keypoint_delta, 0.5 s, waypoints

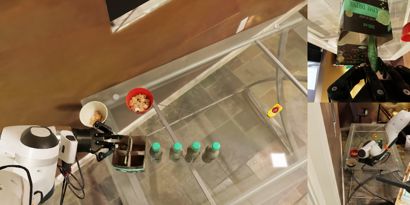R -120 794 257, 80 57 17, -22 1 98, 22. Camera 958, 0 89 45, 100 1 0

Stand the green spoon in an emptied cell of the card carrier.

R500521508493502522503501479
